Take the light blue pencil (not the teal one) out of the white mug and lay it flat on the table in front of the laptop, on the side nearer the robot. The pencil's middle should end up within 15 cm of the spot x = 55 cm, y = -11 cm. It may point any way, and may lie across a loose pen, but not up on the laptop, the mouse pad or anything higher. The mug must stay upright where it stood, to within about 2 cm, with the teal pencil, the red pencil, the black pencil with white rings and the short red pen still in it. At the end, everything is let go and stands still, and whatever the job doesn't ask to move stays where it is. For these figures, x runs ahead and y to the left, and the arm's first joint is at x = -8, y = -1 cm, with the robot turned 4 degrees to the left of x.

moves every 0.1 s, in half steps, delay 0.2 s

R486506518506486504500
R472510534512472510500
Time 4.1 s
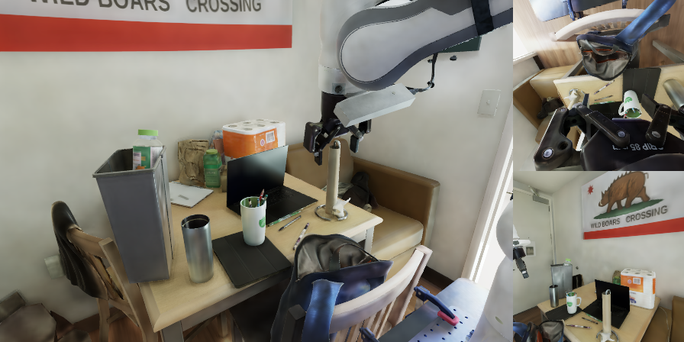C521 R546555401509595530407518469088e620479291

R460520550516460512500
R458526558518452514500
R456532564518450512495
R454536564518450512495
R449540566518450512489
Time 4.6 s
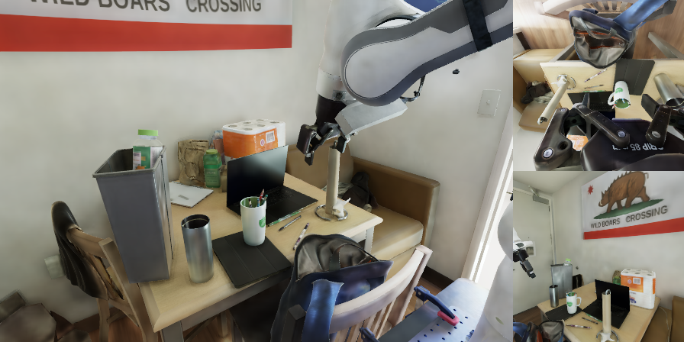C521 R539557407495592538413515454088e620478294

R447544566518448512493
R445548568520448512487
R445550568520448512493
R445554568520448512488
R445556568520448512493
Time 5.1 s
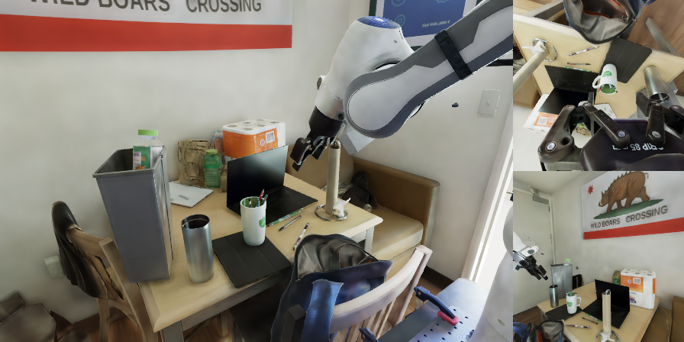C521 R530564419474585545429514431071e619473307

R445558568520450512488
R445558568520450512493
R445558568520450512488
R441554572522448512493e524542702
R439556574526444514488e544566714
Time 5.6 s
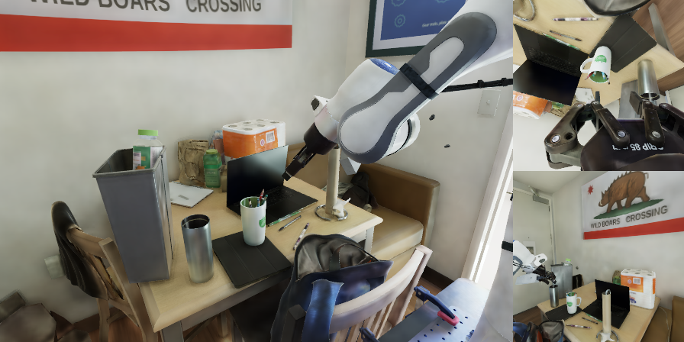C521 R521574429453577543450517415054e616470331

R439564572526440516493e560588722
R450564560522446514494e558586698
R452576550520444514493e572606701
R454584538518444514493e579618691
R456582526514448514495e581624673
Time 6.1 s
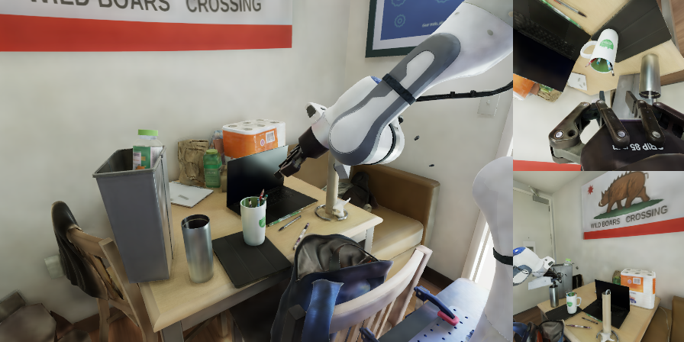C521 R515576438441569541466525409041e620475352

R460566514508458514500e573612639
R464542510506466516493
R466520512506472516493
R472512518508476514494
R474512518508478512500
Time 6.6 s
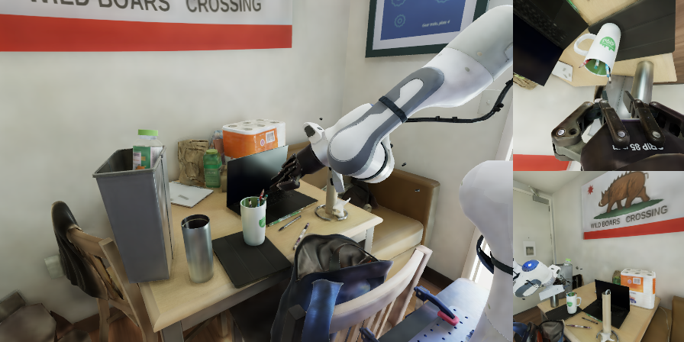C521 R511588441430564530487530406030e629488374

R476514518508478512500
R476516516506478510500
R480512516504484508500
R484508514504488508500
R486504512502492506500
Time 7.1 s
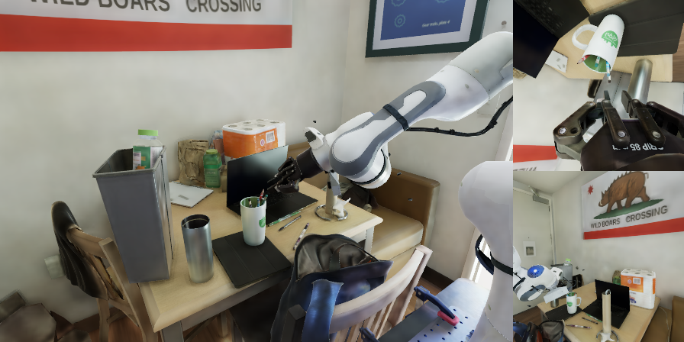C521 R509590443424560525495533406027e635497380

R488502510502494504500
R488502510502494502500
R490502510504494502500
R492502510
R496504508
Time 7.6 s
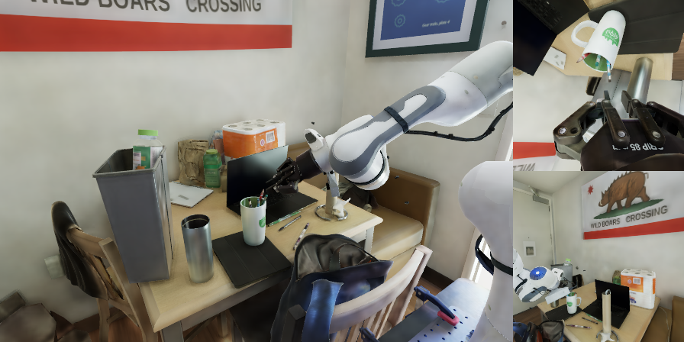C521 R507590443422558523497534406027e638501383

R498502504
hold
hold
hold
hold
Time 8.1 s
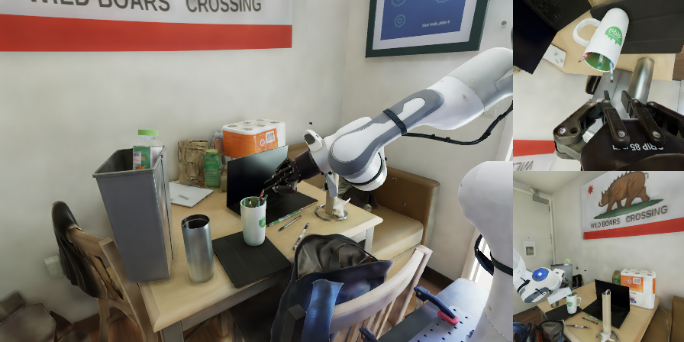C521 R506591444421557523498535406027e638503384

hold
R490520506500496496500
R478540516500492496500
R468558524500488494500
R458568530500486496500
R458564528500490500500
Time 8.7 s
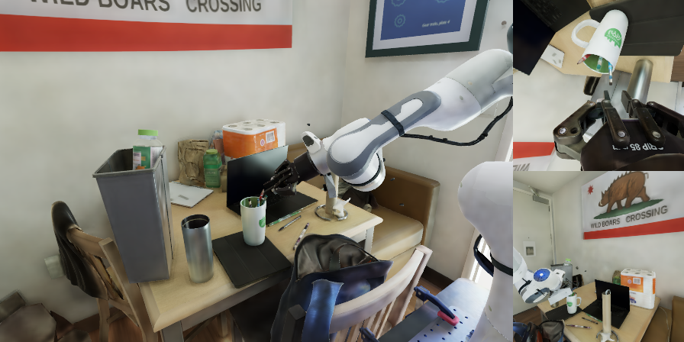C521 R506594445422559521501535406027e637505386

R462556528500494502500
R470542522
R478528520
R486512518
R492504516
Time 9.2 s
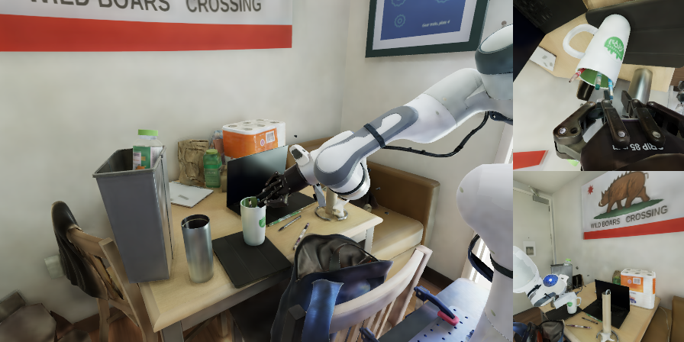C521 R499605448422560516507534406027e632513394

R496498512504502502472
R498496510504502502472
R498494510502502502475
R498494510502502502486
R498496504502502502493
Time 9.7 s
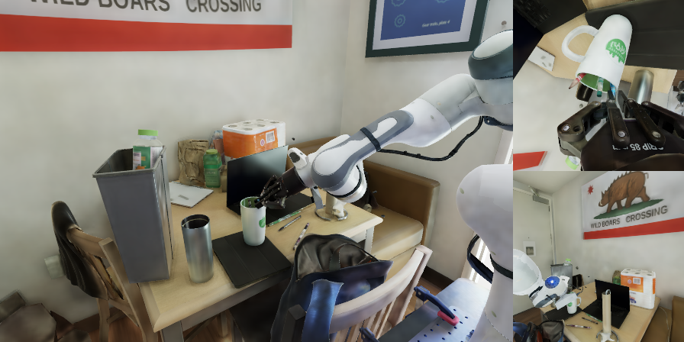C521 R498607449422560516508534406010e631515396

R498496502502502502493
R500496502502502502493
hold
hold
hold
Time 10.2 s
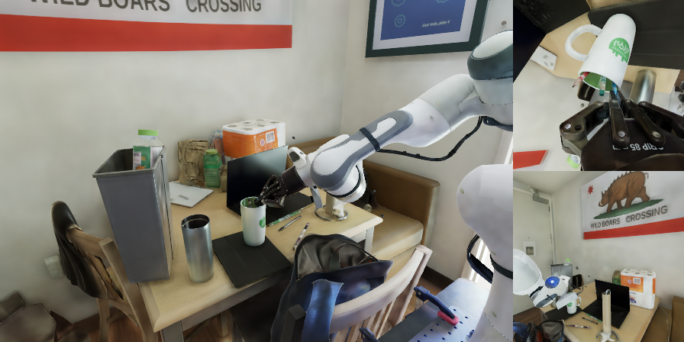C521 R498606450421559517507535407007e631515396

hold
R502482492
R502466486
R502442476
R504420466
R512400456
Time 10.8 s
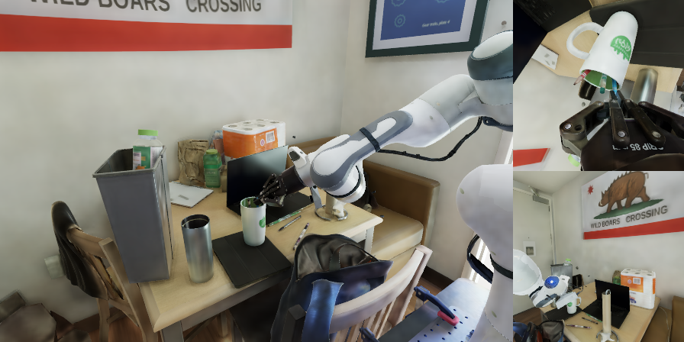C521 R497605450420558517506536407007e631515395

R520390448496502492493
R524386440494502490493
R527388432492500486493
R527394430490500484493
R527400428490502484493
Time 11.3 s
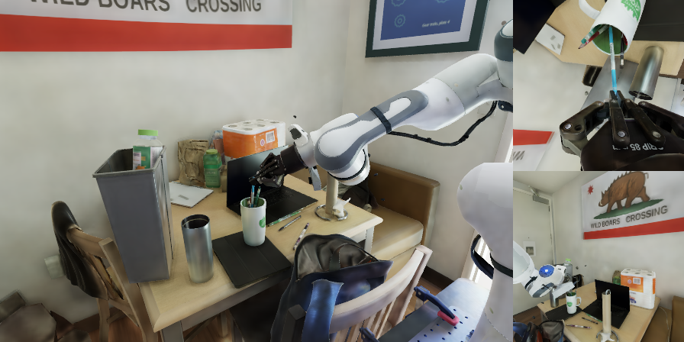C521 R495583445417553519505539408007e635506388

R525404430490502484493
R523408428490504484493
R520450444490504486493
R518490458490504486493
R516526470488502486493
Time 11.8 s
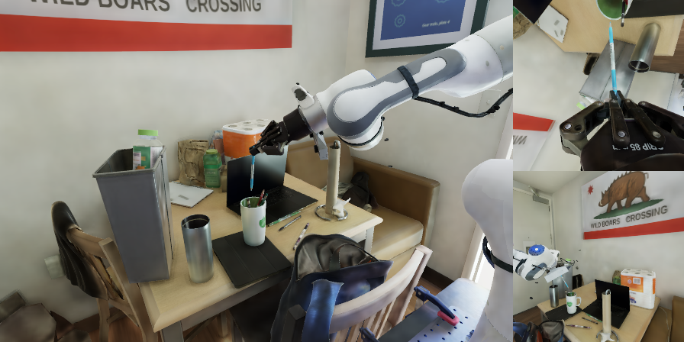C521 R496557436417553519505540409007e642495373

R512536476488502488493
R510534478488502488493
R510530480488502490493
R508524482490502490493
R506514488494502492493
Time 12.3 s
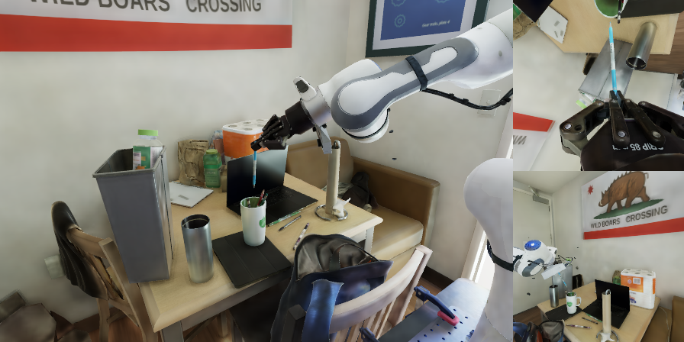C521 R498556434419556518506539408007e643492369

R502508494
R500502500
hold
hold
R500496502
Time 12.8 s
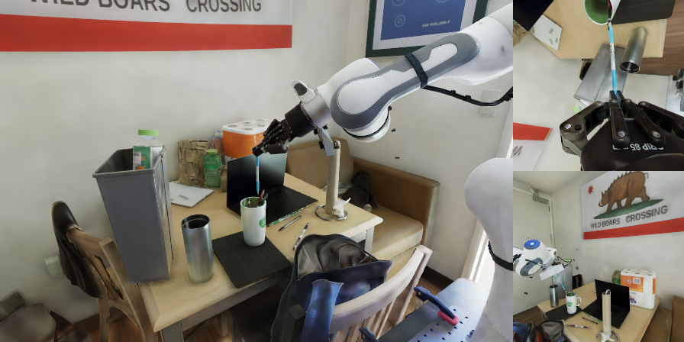C521 R498558432422560517506535407007e641489366

R500496502
R500496502
R498496502
R498496502
R498496502
R498496502
R522498520500498488493
R546502538502500474493
R552502540502500472493
R564508550506502464493
R570520555506502456493
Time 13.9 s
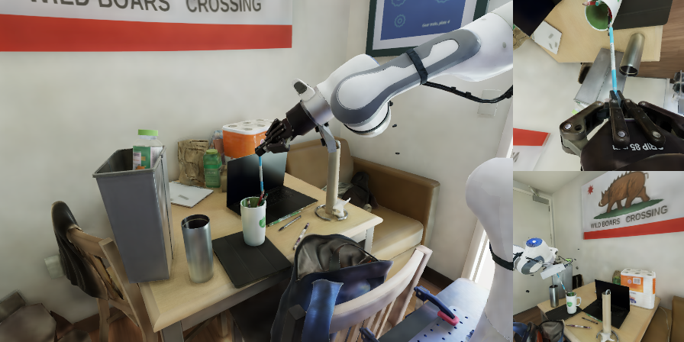C521 R501558434425564516508534406007e641488365

R560524548508500458493
R564530554510500454493
R568536559510500450493
R564536554510500454493
R568540559510500452493
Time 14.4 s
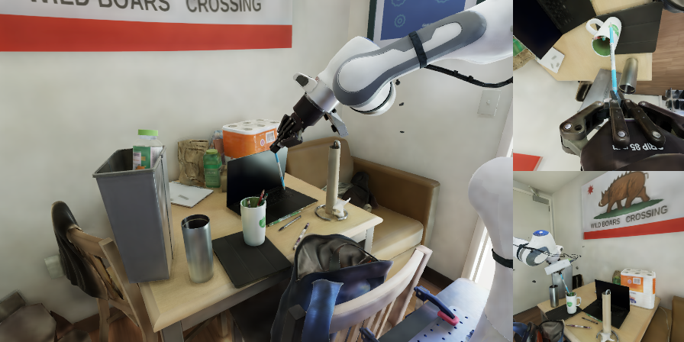C521 R512560442439578516514531406007e639484359

R572544563510500450493
R568544561510500454493
R570550565510500452493
R568554565510500452493
R562552560510498454493
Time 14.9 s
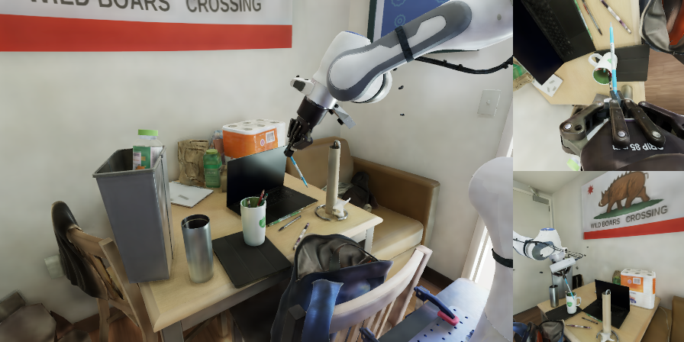C521 R524567450460590518520528406007e630479357

R560554562510498452493
R562556562512498450493
R560550560512498454493
R558550560512498454493
R558552558512500454493
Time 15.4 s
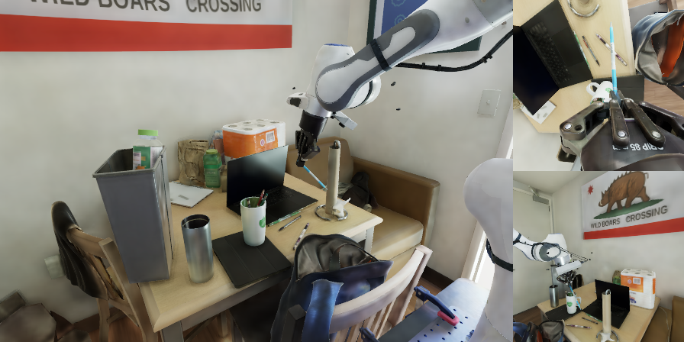C521 R534579457482597518526523406007e617476358

R554552556510502456493
R548560552508502460493
R540566552506502462493
R536574554506502464493
R530584554506502466493
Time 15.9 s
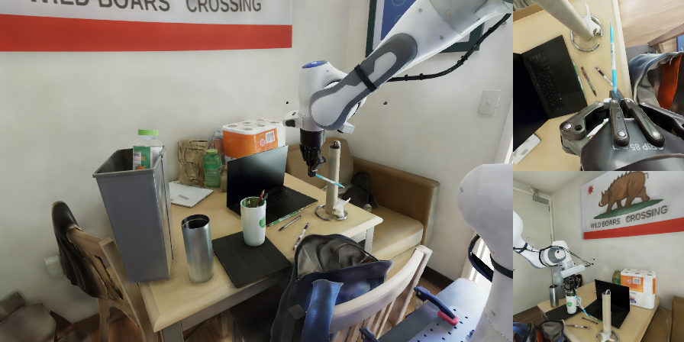C521 R546590464510597523533518407007e608478365

R524590552506502468493e495572602
R520592552506504468493e489578600
R510568546506504478493
R506570548506504478493
R508572548508502476493
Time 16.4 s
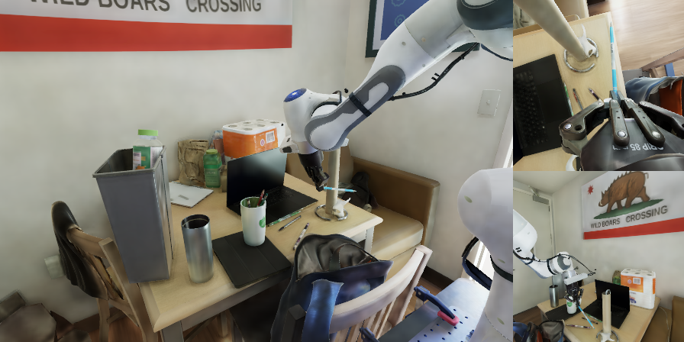C521 R554606468532592523536511407007e607487378

R510578548508502470493
R502564542508502478493
R498570542508502484493
R500572544510500490493
R506580546510500492493
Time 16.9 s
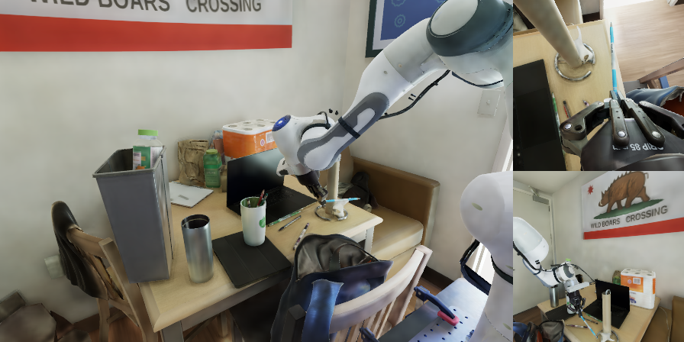C521 R557620471546586522537504407007e603497389

R504586542510500494493e492576550
R500584538508502496493e496574548
R494576536508502498493
R492548534508502500493
R492536536510500500493
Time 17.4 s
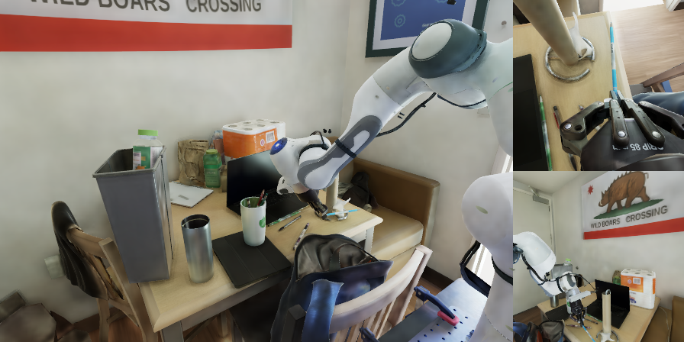C521 R560636473550584523537503407006e601507397

R490526536510500500493
R490524534512500500493
R488522532510498500493
R488520532510498500493
R488516532510498500493
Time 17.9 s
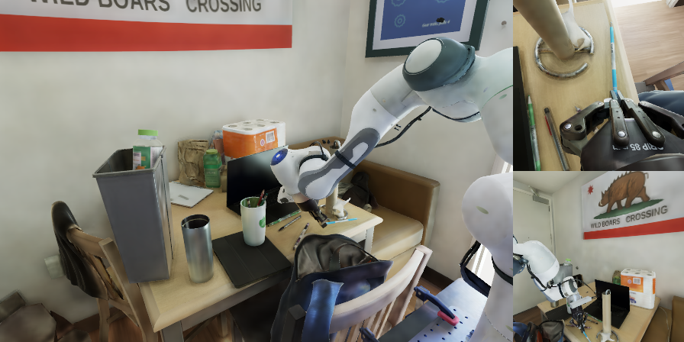C521 R560644473550584521536502407006e602514400

R488514532512498500493
R488514532512498500493
R488516532512498502493
R488512532510498502493
R488506532510498502493
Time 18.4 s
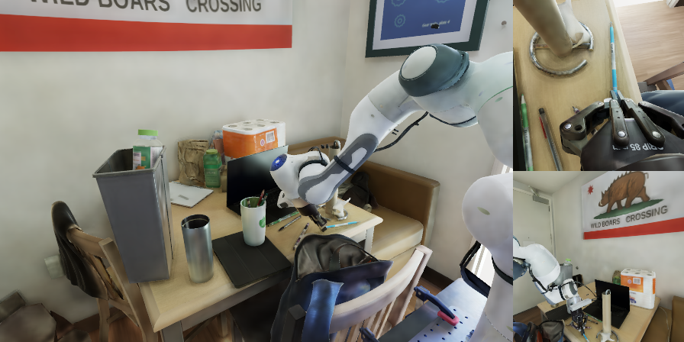C521 R560648473551583522536502407006e601517402

R488502532510498502493
R488500530510498502493
R488500530510498502493
R486500530510498502493
R486500526508498502493
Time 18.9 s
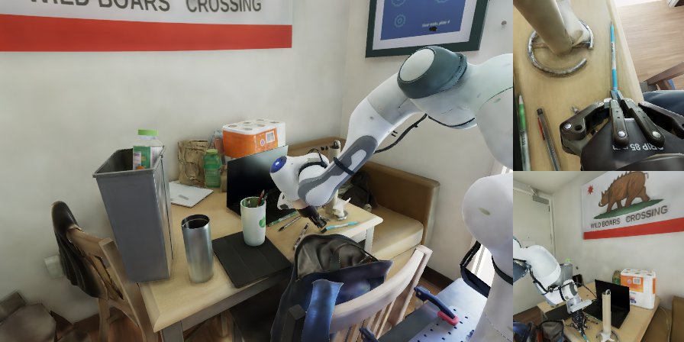C521 R560649474551583522536502407006e600518402

R490500518506498502493
R494500510
R498498504
hold
hold
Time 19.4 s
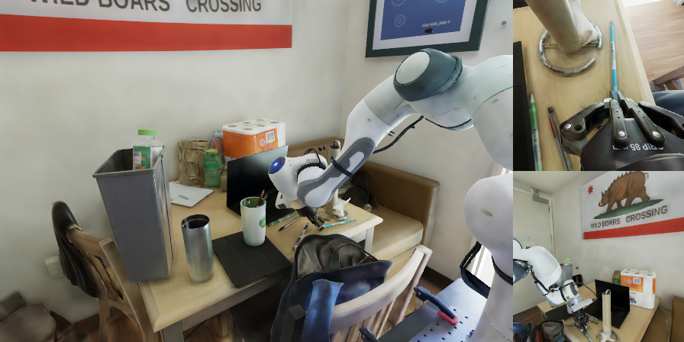C521 R558649477550583526537506407006e599519402

hold
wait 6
R502498498500500500525
R502498498500500500525
R502498498500500500525
R502498498500500500514
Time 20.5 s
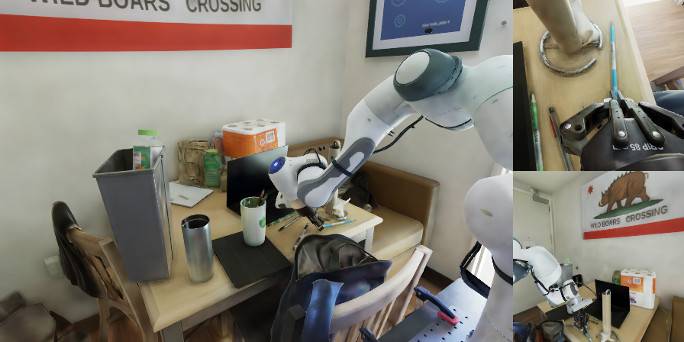C521 R558649477550583526537506407012e599519402

R502498498500500500505
hold
hold
hold
hold
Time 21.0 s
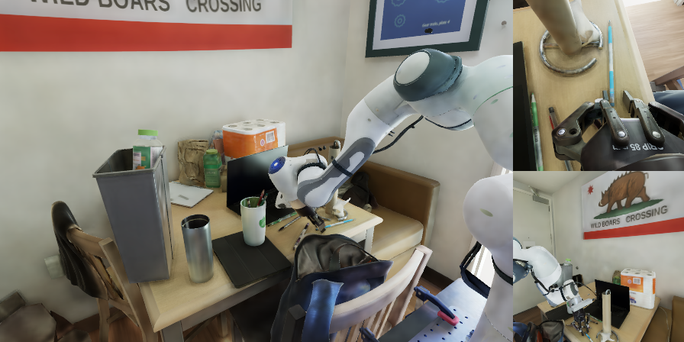C521 R558649477550583526537506407032e599519402

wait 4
R500474498
R500450496
R498420492
R498398486
R500378474
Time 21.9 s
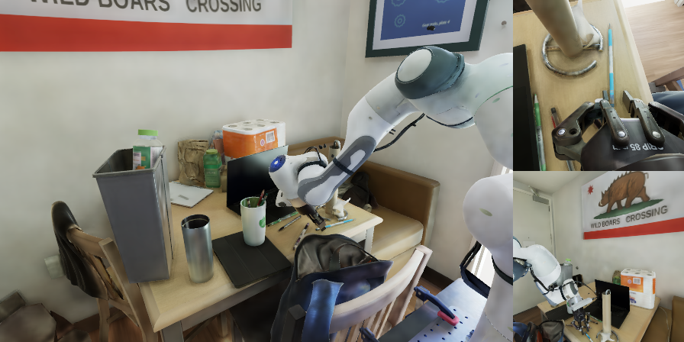C521 R558646478550582527537508408032e600516401

R502364466494502498500
R506398466492502496500e522438462
R510436472492500494500e516462476
R510476476492500496500
R508500478490500496500
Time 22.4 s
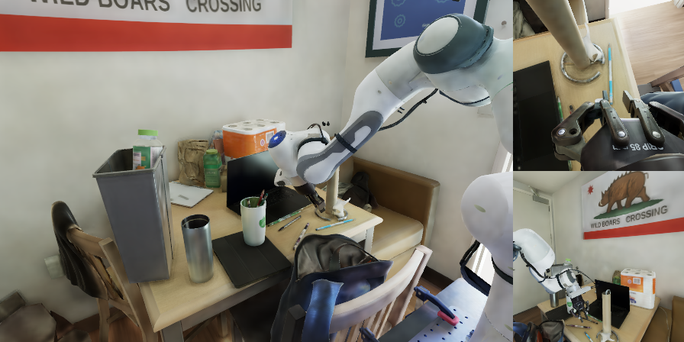C521 R557626477548582529537511408032e602505395

R506506482490502498500
R502504488490502498500
R500502492492502498500
R496502496
R496502502
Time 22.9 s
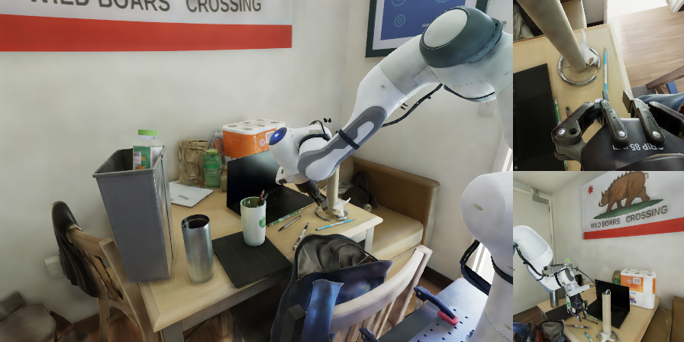C521 R559624474550582527537508407032e603502393

R496502504
R496504506
R496506506
R496506504
R496504502
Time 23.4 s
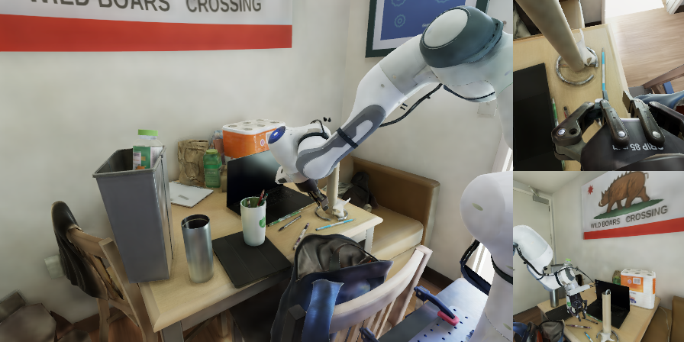C521 R559624474550582526537506407032e603503394

hold
hold
hold
hold
hold
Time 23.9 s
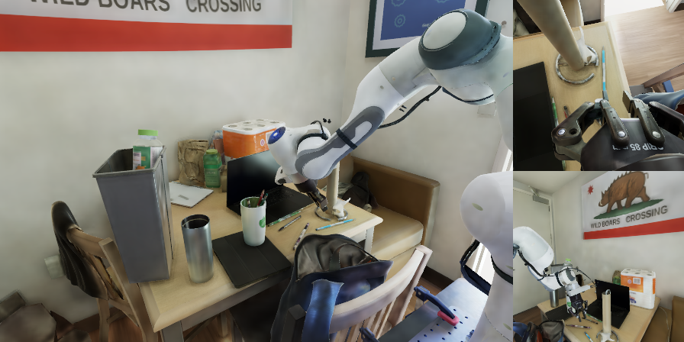C521 R558625474550583525536506407032e604504394

hold
hold
hold
hold
hold
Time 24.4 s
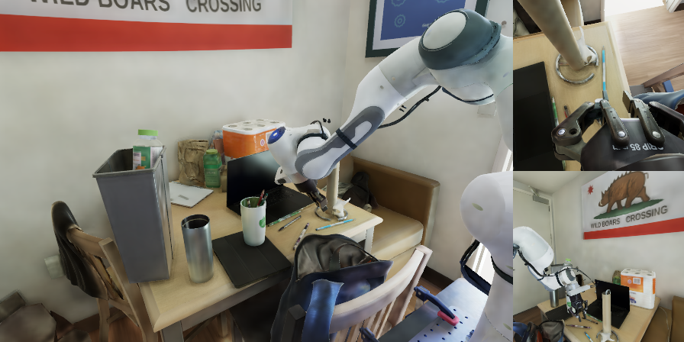C521 R558625474550583525536506407032e604504394

hold
R504498502
R504498502
R504498502
R504498502
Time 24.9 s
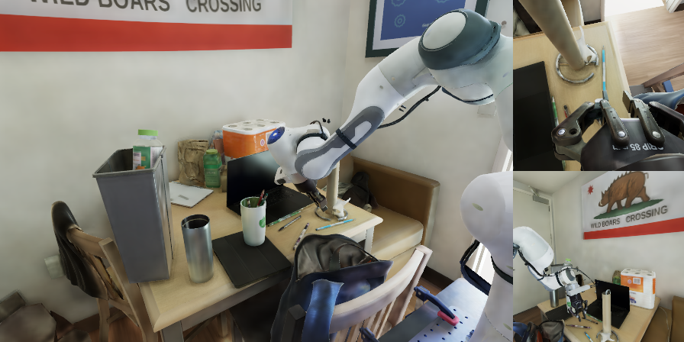C521 R558625474550583525536506407032e603504394

done
